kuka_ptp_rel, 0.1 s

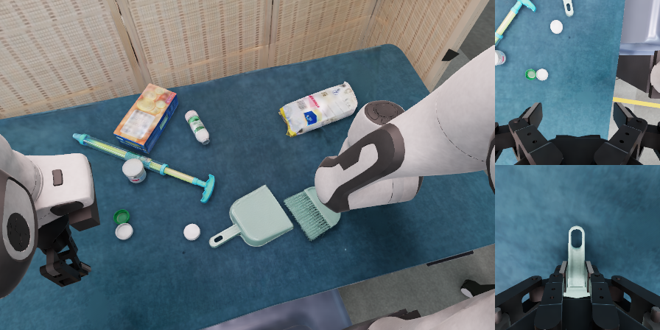R joints 7 7 -13 -161 5 167 23, 364 -297 34, -1 -1 -100, -98 -20 1, 20. L joints 0 -41 1 -154 -1 113 45, 329 247 309, 0 -2 -100, -100 -1 0, 85. Camera 95 51 840, 46 -16 -87, -33 -95 0

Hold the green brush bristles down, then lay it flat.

R: PTP_REL {A1 -0.36, A2 0.75, A3 0.51, A4 0.19, A5 0.74, A6 0.57, A7 -0.59}
R: GRIP(0.2)
